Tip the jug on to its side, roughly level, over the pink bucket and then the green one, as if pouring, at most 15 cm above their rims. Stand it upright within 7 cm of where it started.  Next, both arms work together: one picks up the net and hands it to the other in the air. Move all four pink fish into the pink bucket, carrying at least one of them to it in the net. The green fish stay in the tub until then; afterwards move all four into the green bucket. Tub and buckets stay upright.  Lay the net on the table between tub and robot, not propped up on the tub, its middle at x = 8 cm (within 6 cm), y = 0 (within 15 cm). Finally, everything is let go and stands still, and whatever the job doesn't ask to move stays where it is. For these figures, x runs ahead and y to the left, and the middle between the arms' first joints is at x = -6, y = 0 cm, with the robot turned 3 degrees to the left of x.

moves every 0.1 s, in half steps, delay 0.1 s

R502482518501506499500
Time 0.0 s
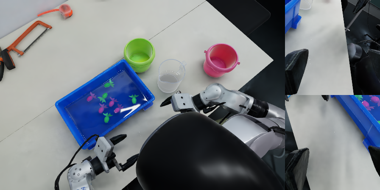C572 R518659281423558474477513596080e590623268 L493661260581528552559460430080e474638195

R507464536503512500500
R507440563504520501500
R508430580504524501500
R503444586506526500500
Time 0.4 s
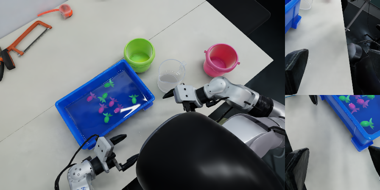C572 R520653289422560482485510598080e591621270 L493661260581528552559460430080e474638195

R499458585506524500500
R500476578503522500500e491488537
R501486579503522500500e489488536
R500492584503522500500
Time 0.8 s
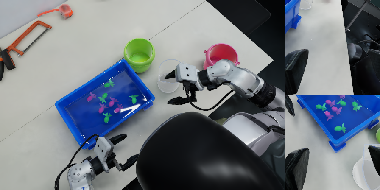C572 R519647302421561494498507600080e589620277 L493661260581528552559460430080e474638195

R499494585504522501500
R511500583503522500500
R521500581504522498500
R525498579507520498500
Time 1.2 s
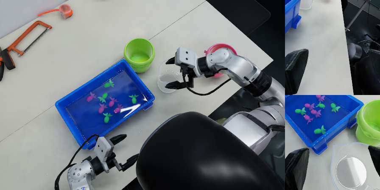C572 R520646316420560504510506599080e587620282 L493661260581528552559460430080e474638195

R517496553506514500500
R519494542506510500500
R520492537506510500500
R525490541507510501500
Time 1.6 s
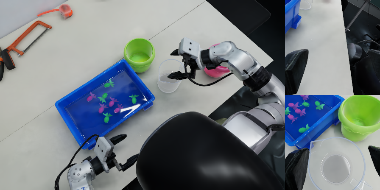C572 R523648324422561511518505598080e586620283 L493661260581528552559460430080e474638195

R520486537507508501500
R517486535507508501500
R514488529506506500500
R511486526507506501500
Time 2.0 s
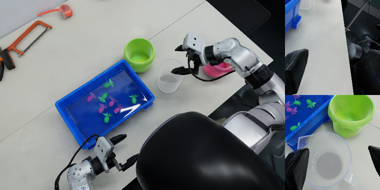C572 R527648328422561515522504597080e586619283 L493661260581528552559460430080e474638195

R511486526507506501500
R510486525507506501500
R510486525507504501500
R507484519507502501500
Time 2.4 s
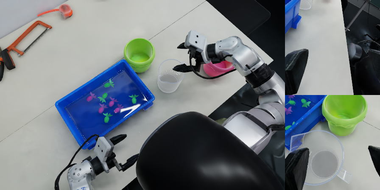C572 R529648330423561518525504597080e586619283 L493661260581528552559460430080e474638195

R502486515507502501500
R501486511
R501486511
R501486511
R499486510
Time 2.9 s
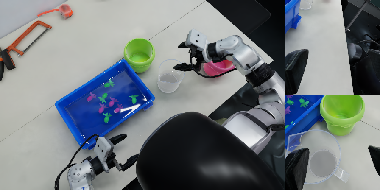C572 R529648331423561518526503597080e586619284 L493661260581528552559460430080e474638195

R500488508
R500492506
R500496503
hold
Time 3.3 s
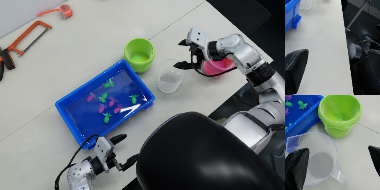C572 R529646332423561520526501597080e586619284 L493661260581528552559460430080e474638195

hold
hold
R494518500498496493460
R486534501495494488460
R480558501493490481468
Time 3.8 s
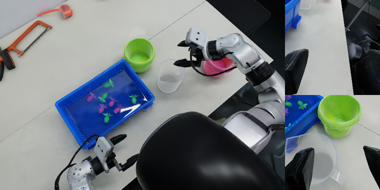C572 R528647333424561519525500597057e585619285 L493661260581528552559460430080e474638195

R480572498492488476487
R486572495492490476500
R490566493495492479500
R497548494495496488500
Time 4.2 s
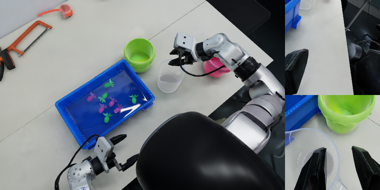C572 R524656333430570513519501598035e581619290 L493661260581528552559460430080e474638195

R500534494497498494500
R501518496497500497465
R498508496499498499465
R500506497499500499479
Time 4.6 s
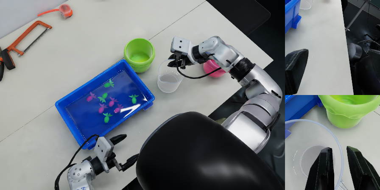C572 R524661333432573511517501598015e579621290 L493661260581528552559460430080e474638195

R501506499499500499493
R501506499499500499493
R501506499499500499493
R501494499
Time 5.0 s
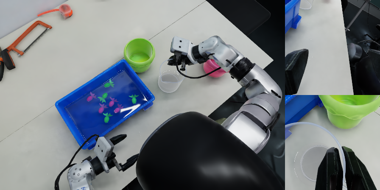C572 R524661333432573511517501599008e579620291 L493661260581528552559460430080e474638195

R501480499
R500448497
R497418497
R490396496500498506493
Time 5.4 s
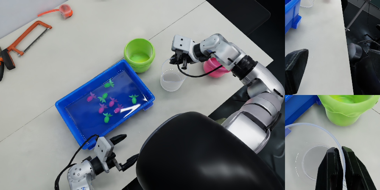C572 R526657333435575512519500598008e580618291 L493661260581528552559460430080e474638195

R490392496500498506493
R490424496500498506493
R490458496499498507493
R491484495497498506493
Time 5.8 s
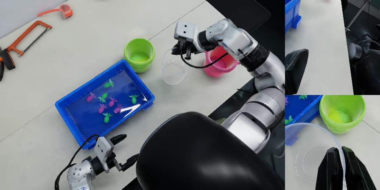C572 R525643334435575513519500598008e581611293 L493661260581528552559460430080e474638195

R493488496
R494488497
R494488497
R494492497
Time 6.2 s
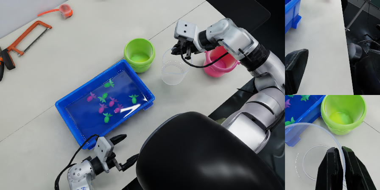C572 R525643333434574512519501598008e581611293 L493661260581528552559460430080e474638195

R496494499
R497496500
hold
hold
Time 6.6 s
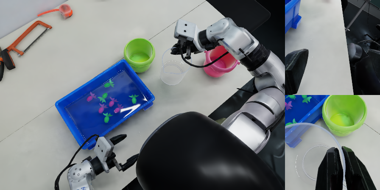C572 R524642333433574511518501598008e581611293 L493661260581528552559460430080e474638195

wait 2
R510484509508504500493
R519470517518508498494
R530446530531512498494
R536432538540516498494
R542422546544518496494
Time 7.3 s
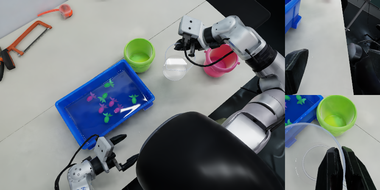C572 R527636335434572521521491597008e583609292 L493661260581528552559460430080e474638195

R544418550547520496493
R548424546547520496494
R553430543547520496494
R567446531547522496494
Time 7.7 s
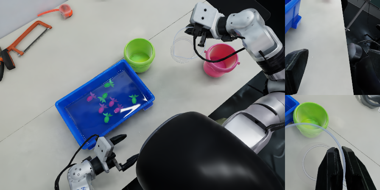C572 R534623342438565544530467590008e586608288 L493661260581528552559460430080e474638195

R573456523547522496494
R584470511547520496494
R588476504548520495494
R564482501538514494494
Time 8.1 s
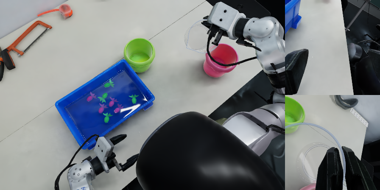C572 R547618345445552565539448576008e590613280 L493661260581528552559460430080e474638195

R561482498536512493494
R569488495539514492494
R563494495531514493494
R554492497532510488494
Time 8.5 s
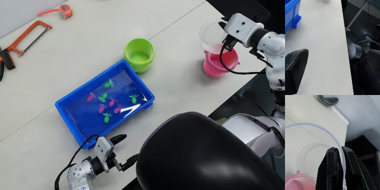C572 R558617344451539578544434561008e592620270 L493661260581528552559460430080e474638195

R552496496533508484494
R555510496534506477494
R541516497531502469494
R517518499526494462494
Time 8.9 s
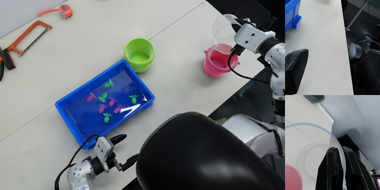C572 R566616343456527586540420545008e591624262 L493661260581528552559460430080e474638195

R508528500521492459494
R506530500519490458494
R504532498519490458494
R506532497519492458494
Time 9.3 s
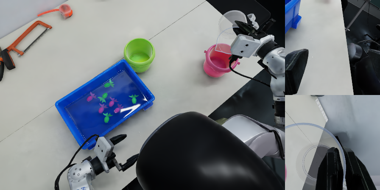C572 R568619343457525587518408535008e591624260 L493661260581528552559460430080e474638195

R503532497519492458494
R506532497519492461494
R504528498518492465494
R506524497513494471494
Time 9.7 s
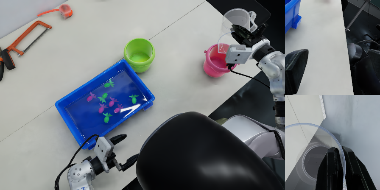C572 R567623343457524587493403524008e591624259 L493661260581528552559460430080e474638195

R504524496511494473494
R504522496511494473494
R504522498513494474494
R504516498508496483494
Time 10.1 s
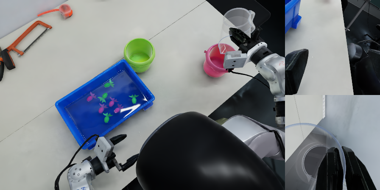C572 R567625343457524587477404515008e591624259 L493661260581528552559460430080e474638195

R506510497502500491494
R503504497
R503504497
R504504498
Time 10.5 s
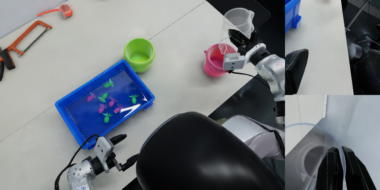C572 R567627343457525587471405513008e591624259 L493661260581528552559460430080e474638195

R504504498
R504502498
hold
hold
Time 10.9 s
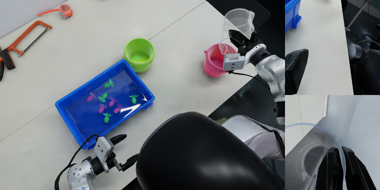C572 R568627343457525587471405513008e591623259 L493661260581528552559460430080e474638195

hold
hold
R489494503495498509494
R474488508489498515494
R454480515480496528494
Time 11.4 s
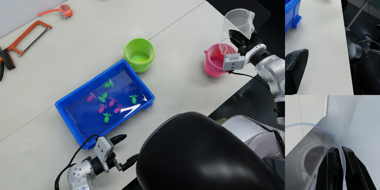C572 R567627343457525587473405514008e591623259 L493661260581528552559460430080e474638195

R443474518476494535494
R440474519474494538494
R439474517472494540494
R439474517472492540494
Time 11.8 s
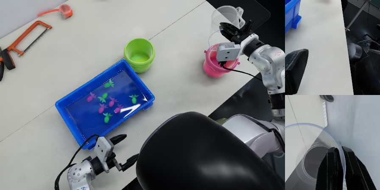C572 R558623347450527582491404526008e591623266 L493661260581528552559460430080e474638195

R437474519472492540494
R437476519472492540494
R437478519472492537494
R427480509473488532494
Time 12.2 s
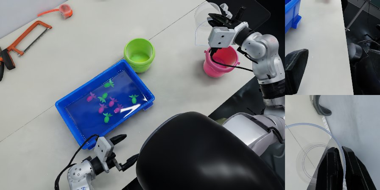C572 R548618351442527577512410541008e588624274 L493661260581528552559460430080e474638195

R420484505475484528494
R443492500482488516494
R437494492488484511494
R430498488490480508494
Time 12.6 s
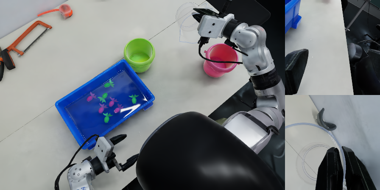C572 R537617352433527569523418553008e585623282 L493661260581528552559460430080e474638195

R416490483492474509494
R414494482492474506494
R416496483492476506494
R413498480492474506494
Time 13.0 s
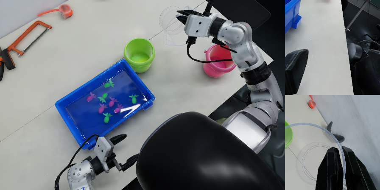C572 R524616350424527559519423560008e581623287 L493661260581528552559460430080e474638195

R440498486493482505494
R440498486494482503494
R431496486493480505494
R414492482495474506494
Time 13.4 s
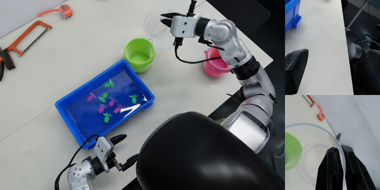C572 R512617347417528548514426566008e577622292 L493661260581528552559460430080e474638195

R441494487496482504494
R443500486499480501494
R431498484500476503494
R434490483504476504494
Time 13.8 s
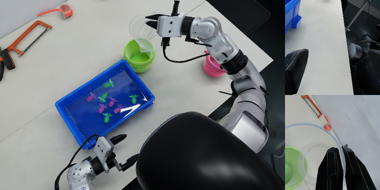C572 R501617345412528538508429570008e571622296 L493661260581528552559460430080e474638195

R453500487514480496494
R466506490522482493494
R473506491536480493494
R481504494543482491494
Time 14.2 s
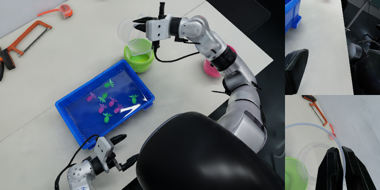C572 R493620343409528530499425566008e566622299 L493661260581528552559460430080e474638195

R490504496549484490494
R493504496548484489494
R494506497549484488494
R494504497548486489494
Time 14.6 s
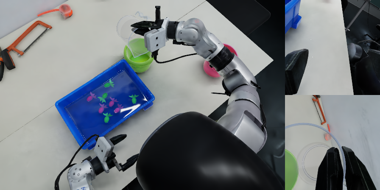C572 R492623343408527529488412545008e566622299 L493661260581528552559460430080e474638195

R494504497548486489494
R494504497548484489494
R494498500534488493494
R493496499531490496494
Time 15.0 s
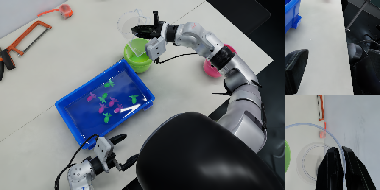C572 R492627343408528529478405521008e567621299 L493661260581528552559460430080e474638195

R493494499534490495494
R494494500532490494494
R496498502532490491494
R494496503535490494494
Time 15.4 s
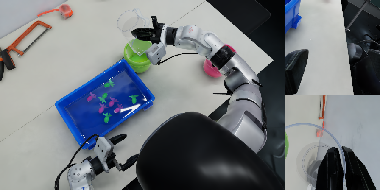C572 R492629343408527528473404504008e567621299 L493661260581528552559460430080e474638195

R494492503531492496494
R494488503520494499494
R494482503510496501494
R494482503506498503494
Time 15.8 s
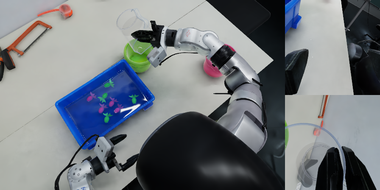C572 R492631342408527528469405491008e567620299 L493661260581528552559460430080e474638195

R494480503506500503494
R493478505504500504494
R494482503
R497488503
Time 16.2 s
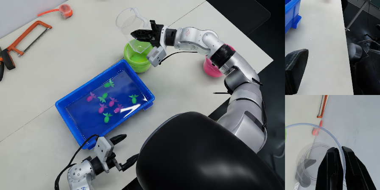C572 R491629342408526528470405489008e567620300 L493661260581528552559460430080e474638195

R500496503
hold
hold
hold
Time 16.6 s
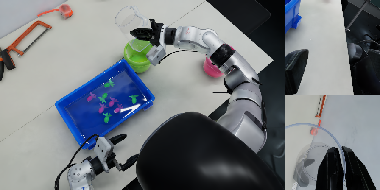C572 R491628343407525528470405488008e566620300 L493661260581528552559460430080e474638195

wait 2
R504490498491504498494 L492500490494494503491
R507482498481506497494 L482500481489488506491
R511468494470510497494 L472500469482478511494
R512464492462514495494 L463498464477474514500
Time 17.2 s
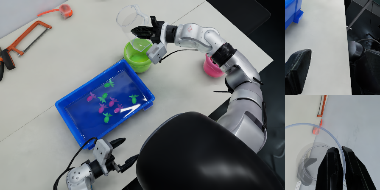C572 R492626343409529529468405495008e567619300 L491661257577533554563459435072e474636192

R521466489459516495494 L460498458475470515500
R525474487456516495494 L458496460475470515500
R532484486456516495494 L457496461475470515500
R536494484454516494494 L455496460474470517500
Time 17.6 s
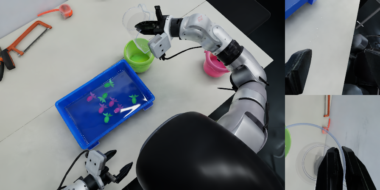C572 R496621342413539530466408521008e570616300 L485662249564548560577456453071e476631184

R543500482456516492494 L455498457474470517500
R543498482457516494494 L454498456473468518500
R546500482457516494494 L454498456473468518500
R544498484459516495494 L454498456473468518500
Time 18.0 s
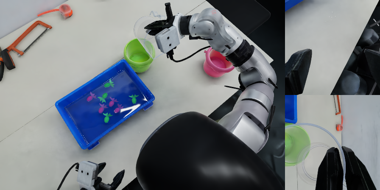C572 R503620339418550527466419548008e574613298 L478662242548563561587458476071e478625178

R546502485457516494494 L454500453473470518500
R546502485457516494494 L452504451473470518500e506472481
R547502483457518494494 L454510450471468517500
R547504483456518492494 L457512453472468516500
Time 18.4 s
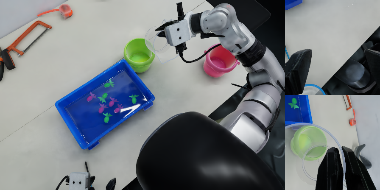C572 R511620337422559521470435570008e578611296 L471662234530577556594465498071e479622175

R544510484456516492494 L458520454471468517500
R542520487456516492494 L459526452471468517500
R535548491456518492494 L461530451470466516500
R528568493457518491494 L459530450471466517500e501500499
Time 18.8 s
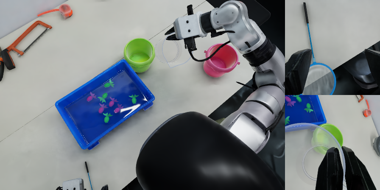C572 R518622334426566512476456586008e580609295 L464665227513587547595475520071e480621174

R518588495460516491494 L471520463479478511500e498490496
R514598496461514489494 L488510478489490503500
R510592498466512490494 L494504489496496502500
R507592498467512492494 L494502492
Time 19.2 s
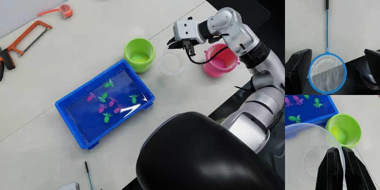C572 R520634333429570504483477596008e579612295 L461668222503592539593483531071e480621174

R508596497467512492494 L495502493
R510592495471510490494 L494500495e493476493
R510590495477508490494 L496500496e491472492
R510588495481506491494
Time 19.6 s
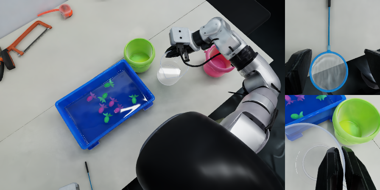C572 R520648333430571497490494599008e576617295 L460668221502593537593485532071e480619173

R508574494488502492494
R511558494494500492494
R508538494498498493494 L497502497
R505528494 Le491476495
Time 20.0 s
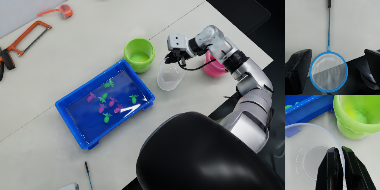C572 R521658333431572495493500600008e574621295 L460668222502592538593484533071e479617173

R505520494 Le493476496
R507514493 L504500501
R507512493498496496530
R505512491498496496530
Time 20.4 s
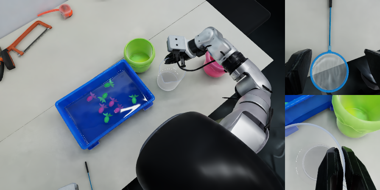C572 R521659333431573495493500600011e574621295 L460668222502592538593484533071e479615172

R507512490498496496522
R508514491
R505510494
R501506496
